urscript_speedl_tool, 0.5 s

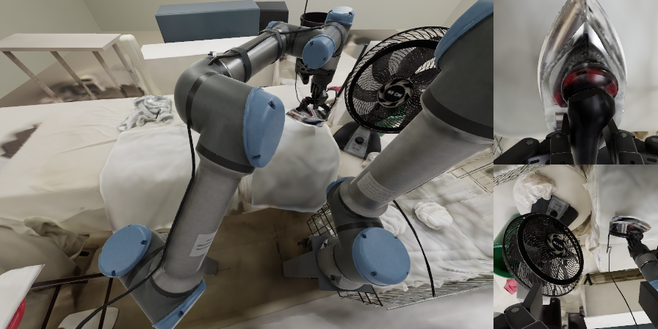R 549 -62 296, -2 88 48, -100 -2 0, 87. L 300 453 641, 9 99 5, -8 -4 100, 31. Camera 660, -1 82 57, 100 1 0

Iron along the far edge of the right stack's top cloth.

speedl(in_tool([0.000, 0.000, 0.000, 0.00, 0.00, 0.00]), a=5) # right
rq_move(0) # right
speedl(in_tool([-0.143, -0.079, 0.060, -0.02, 0.00, 0.00]), a=5) # left
rq_move(254) # left
